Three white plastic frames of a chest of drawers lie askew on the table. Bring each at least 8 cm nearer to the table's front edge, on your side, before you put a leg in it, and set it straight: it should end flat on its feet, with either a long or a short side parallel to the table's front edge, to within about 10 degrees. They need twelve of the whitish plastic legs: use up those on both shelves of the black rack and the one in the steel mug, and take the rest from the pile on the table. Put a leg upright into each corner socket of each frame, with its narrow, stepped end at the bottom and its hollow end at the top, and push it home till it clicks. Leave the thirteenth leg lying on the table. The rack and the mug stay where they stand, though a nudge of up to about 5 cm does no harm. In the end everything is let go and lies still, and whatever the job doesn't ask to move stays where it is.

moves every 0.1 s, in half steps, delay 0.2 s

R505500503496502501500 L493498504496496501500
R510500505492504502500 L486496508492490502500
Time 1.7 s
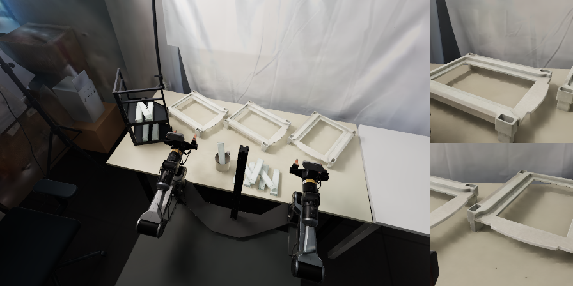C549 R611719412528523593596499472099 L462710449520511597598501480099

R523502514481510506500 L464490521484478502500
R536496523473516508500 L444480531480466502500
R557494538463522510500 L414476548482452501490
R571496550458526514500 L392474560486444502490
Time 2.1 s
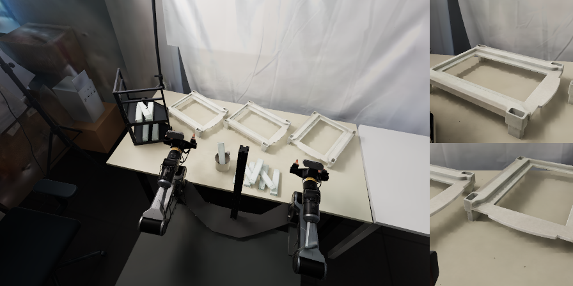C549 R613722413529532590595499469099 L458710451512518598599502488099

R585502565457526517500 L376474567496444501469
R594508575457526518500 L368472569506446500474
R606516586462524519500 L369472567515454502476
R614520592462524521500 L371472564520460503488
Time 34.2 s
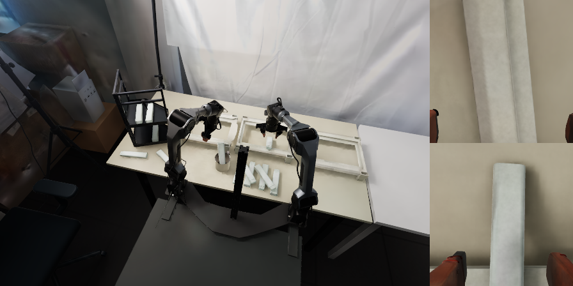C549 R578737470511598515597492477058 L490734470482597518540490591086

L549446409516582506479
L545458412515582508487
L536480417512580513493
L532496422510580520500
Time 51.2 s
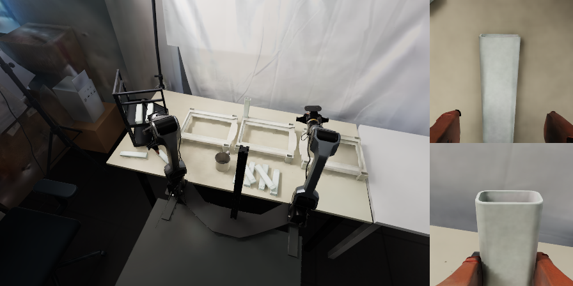C549 R640721501529533590595482476034 L427745450500600500572501569058

R499486502
R501488502
R501490502
R501490502
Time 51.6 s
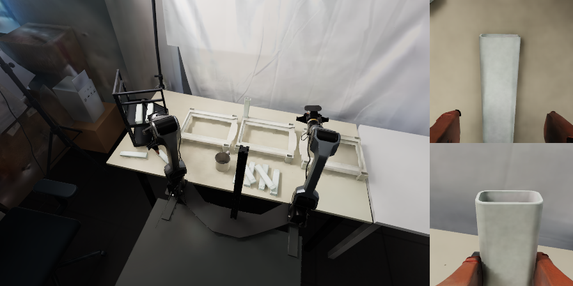C549 R640721501529532590595482476034 L427745450500600500572501569058

R501492502
R501492502
R501492502
R500494500
hold
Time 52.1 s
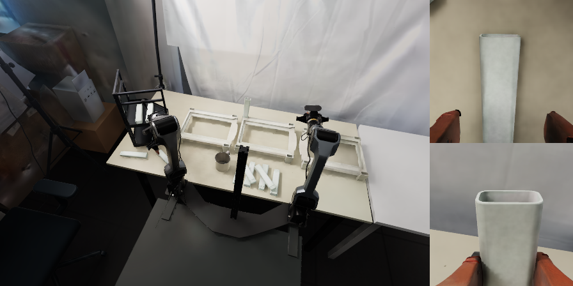C549 R640720501529531590595482476034 L427745450500600500572501570058

hold
hold
hold
R499520498497500503490 L500512500
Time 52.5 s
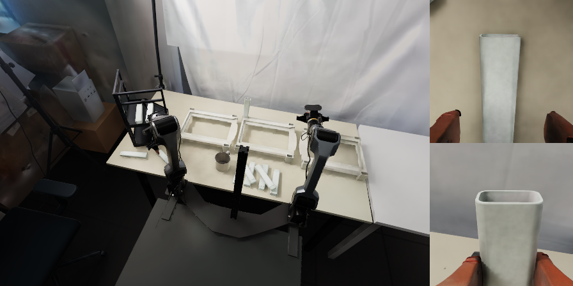C549 R640719501529531591595482476034 L427745450500600500572501570058

R499540498495502506490 L498524499
R499546496493502506490 L497548497500498500500
R498554494490502507490 L495566497
R496546501491502505490 L494570502
R497538511493500504490 L495566506
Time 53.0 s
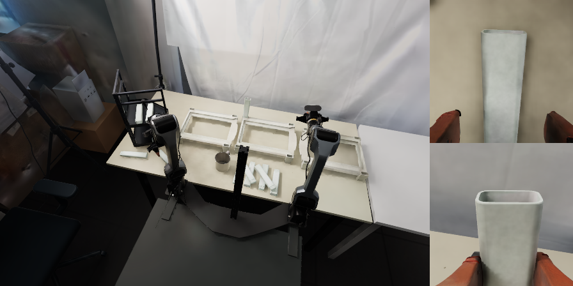C549 R640721501529531591595482476034 L427750449501600497571501570058

R491534519493500504490 L496550507
R486534523493500504490 L498538507
R478534519493502504490 L497522505504500501460
R477534513493502504490 L499510504502500501460
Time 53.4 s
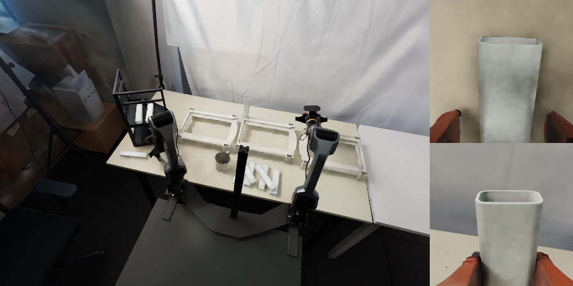C549 R639723504528532591596483476034 L426760448501600497571501571058

R477534509493502504490 L499504504502500501460
R481530506493500504490 L499502502502500501467
R487526499497500505490 L499502502502500499467
R492524494500500506490 L499502502502500499467
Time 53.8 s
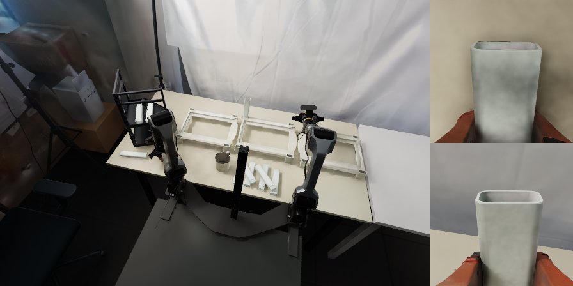C549 R636724506529532590595483476034 L426762449500600498571501571034

R503526480509498510490 L499502504
R512526469517498514490
R518528462521496517490 L499488504
R525528457521498517490 L499472502
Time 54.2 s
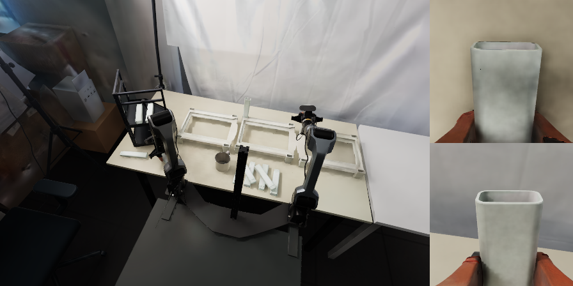C549 R634724505527529592596486476034 L426762449500600498571501571034

R525534455519500515490 L508444506506502500490
R522544454517500516490 L515420510511504501490
R513578459498502515490 L551408527525520501490
R506610463479502514490 L584406545538534502490
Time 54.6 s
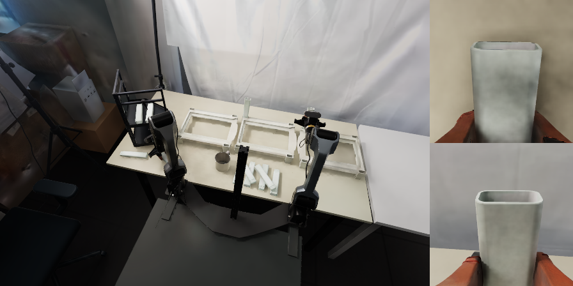C549 R637724500524515596597497476034 L426758449500600500571500570034

R502634462462502513490 L611414562546548501490
R498656457454502515490 L625424566548554499490
R499644459456502515490 L628432576549556496490
R499638461458502512490 L629432586551556496490
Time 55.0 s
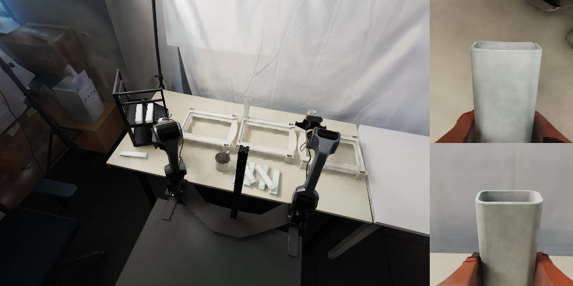C549 R638725498523511597597501477034 L439744457500598520583489554034

R500634463460504512490 L630430596549552496490
R500634463460504512490 L630426604548548494490
R500634463458504514490 L630422612550542494490
R500634465458504514490 L631424614548538493490
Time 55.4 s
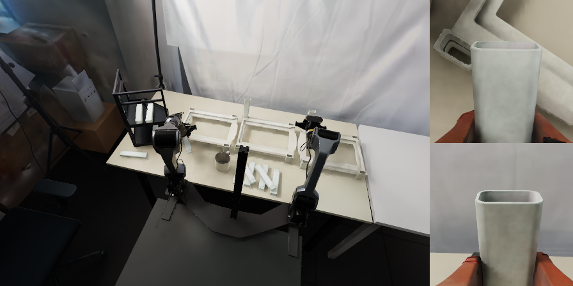C549 R638725498522511597597501477034 L457737468510591540594478526034

R500634465458504514490 L633428614548532493490
R500634463458504514490 L633428616548528493490
R500636463458504512490 L633428614550520494490
R500636463458504512490 L633428614553516495490
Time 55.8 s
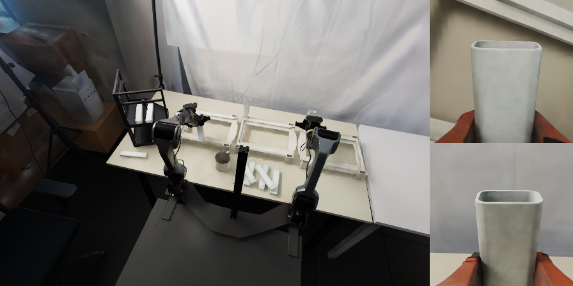C549 R638725497522511597597501477034 L480727488526576559596472495034

R500634463458504514490 L632426612553508495490
R500634465458504514490 L632426612553504495490
R500634465458504514490 L633426609553496495490
R500634463458504512490 L632428606555490497490
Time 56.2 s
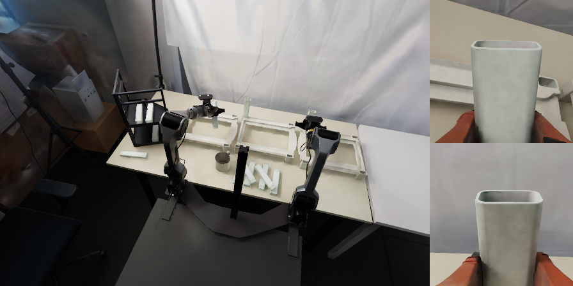C549 R638725497522511597597501477034 L501719507533558575594474478034

R500636463458504512490 L618444593551486496490
R500636463458504514490 L607460582546484495490
R500634465458504514490 L574492554534488494490
R500634463458504514490 L547516532524492495490
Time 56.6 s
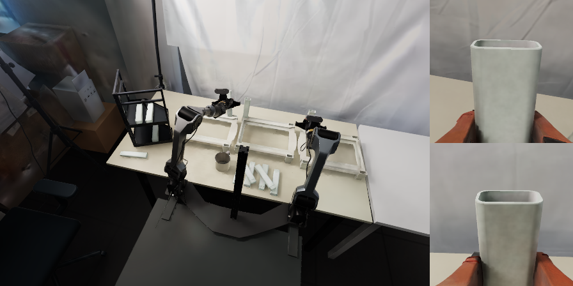C549 R638725497522511597597501477034 L522713525530535589595481476034

R500634463458504514490 L525522514513496494490
R500634463458504512490 L517514508509500495490
R500634465458504512490 L514492504507502494490
R500634465458504514490 L515480500507504496490
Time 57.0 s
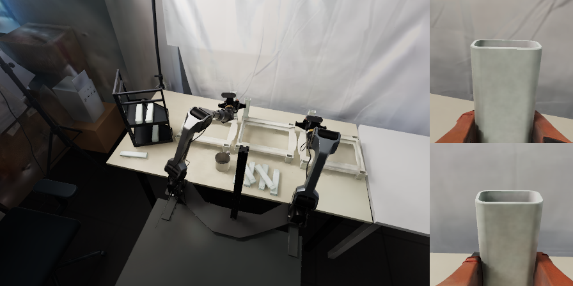C549 R638725497522511597597501477034 L528720530524526593597483480034

R500634463458504514490 L514476498505504496490
R500636463458504514490 L512476499505502496490
R500636463458504512490 L512478499505502496490
R500634465458504512490 L512478499505502496490
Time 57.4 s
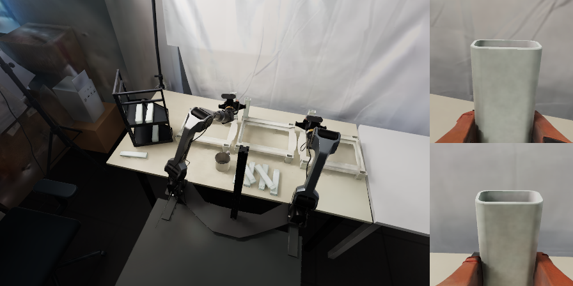C549 R638725497522511597597501477034 L528721531524525594596483480034

R500634463458504514490 L512480499
R500634463458504514490 L510482499
R500634463458504514490 L506486498
R500634465458504512490 L502490499
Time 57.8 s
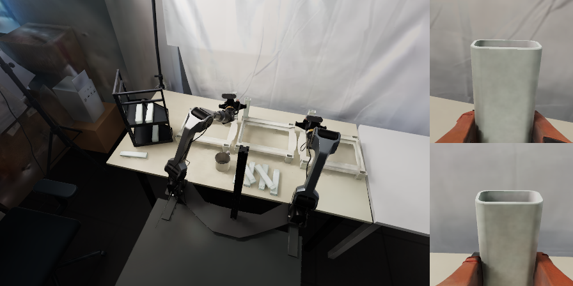C549 R638725497522511597597501477034 L529720530525524594596482479034

R500634465458504512490 L500492500
R500634463458504514490 L500494500
R500636463458504514490 L500494500
R500636463458504514490 L500496500
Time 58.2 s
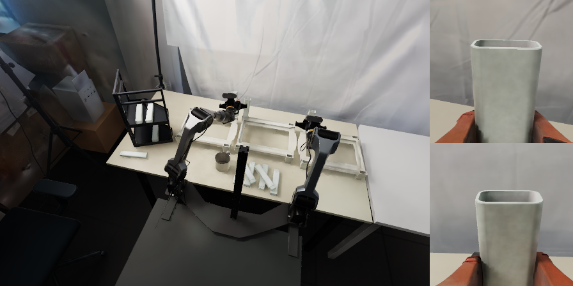C549 R638725497522511597597501477034 L530720530525523594596482479034

R500634465458504512490
R500634465458504512490
R500634463458504514490
R500636463458504514490
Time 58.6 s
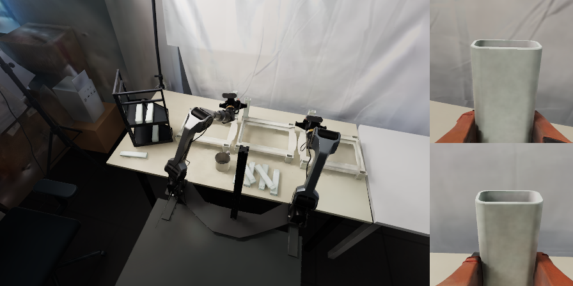C549 R638725497522511597597501477034 L530719530525523594596482479034

R501624466462504513490 L500524500496502501490
R501612468466504512490 L502546499492502502490
R504582476476504509490 L501552498491502505490
R506554484485502504490 L499558496489502505490
R507532490490502503490 L495548506491502505490
R509514495497504503490 L494538514493502504490
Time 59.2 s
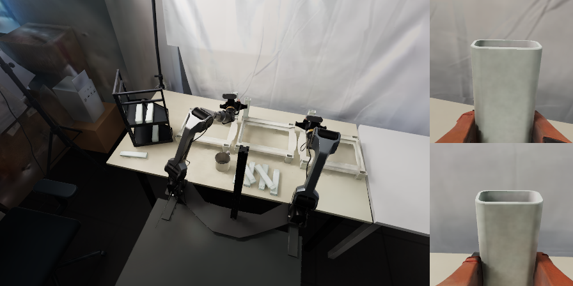C549 R638725497522510597597501477034 L530721530526523594596481478034

R509508495499504502490 L489534520493502504490
R510502497501502502490 L480532524493500504490
R508502498500502500524 L473534522493500504490
R508504498500502500524 L472532518493500504490
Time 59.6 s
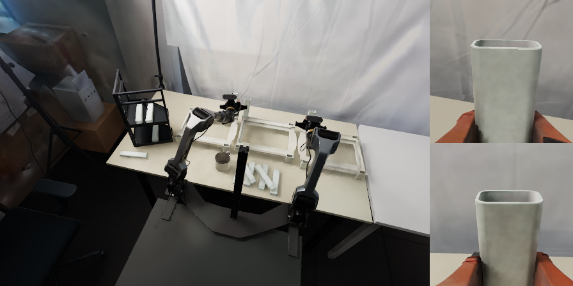C549 R638725497522510597597501477034 L530723532527524593596482477034

R510504497500502500520 L475532513493500504490
R510504497 L476532509493500504490
R506506484 L482530501497500505490
R502506470 L486530494500498506490
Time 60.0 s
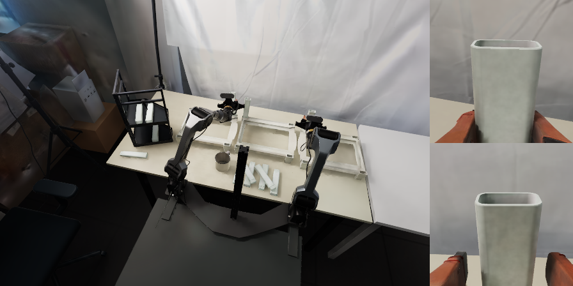C549 R638725497522510597597501477057 L527724535527524593596482477034

R489504441497502503500 L495530483509496510490
R481504418 L505528474517496514490
R451514408480496504500 L515530465521496517490
R427524411466490504500 L520530461522496519490
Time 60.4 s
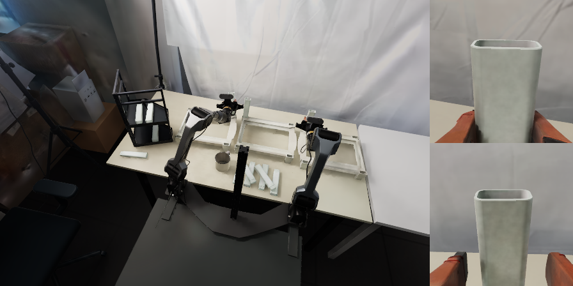C549 R637724492523510597597502477057 L526724534525521595596484478034

R396538422449484502500 L521538458520498519490
R376552430436478502500 L519546459516498520490
R369560434432474501500 L505574467499498519490
R370562431430474501500 L493606475482498518490
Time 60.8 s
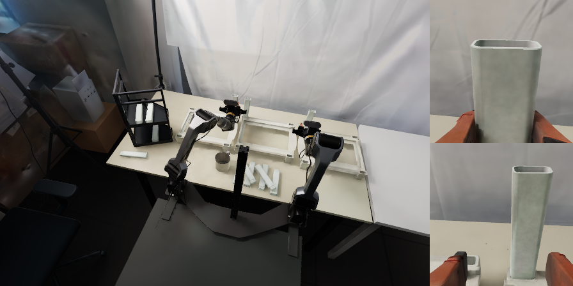C549 R625724479518525595598500482057 L530724529524507597597496476034

R371562429429474500500 L484630480470498517490
R371560427429474500500 L479650477462498519490
R370552425431474499500 L479638479464498519490
R371546421430476497500 L479634479466498518490
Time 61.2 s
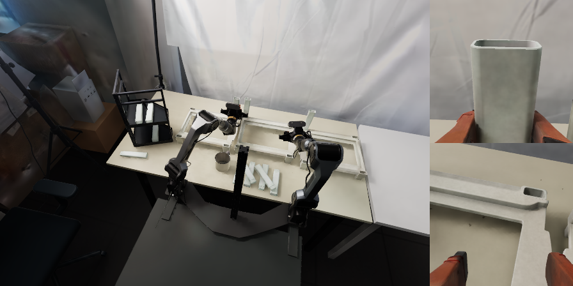C549 R603731469504557582600495499057 L532726526523503597597501477034

R369542415430476495495 L480632481465500516490
R370540410431478493495 L480634481465500516490
R369536405431480491500 L480632481466500518490
R367536399430482489500 L482632480466500518490
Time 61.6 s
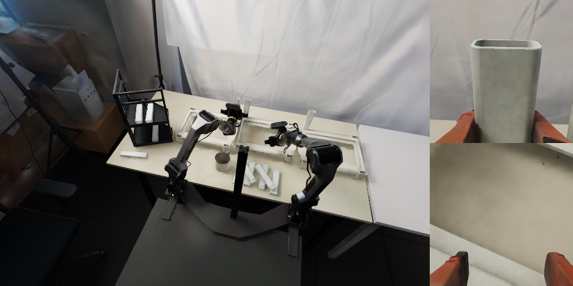C549 R581735458494582557598495517054 L532726526523503597597500477034

R370532394432484488500 L480632481466500518490
R373528393435484485500 L480630481466500518490
R391524402446486484500 L482630480466500518490
R408520412454488484500 L482630480466500518490
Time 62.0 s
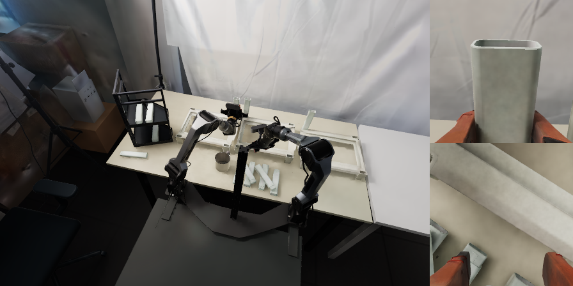C549 R558738444494596527595498531052 L532726526523503597597500477034

R439518432465494487500 L482630480465500516490
R463516450474498489500 L480632481465500516490
R486514467481500491500 L480632481466500518490
R498514478488500493500 L482630480466500518490
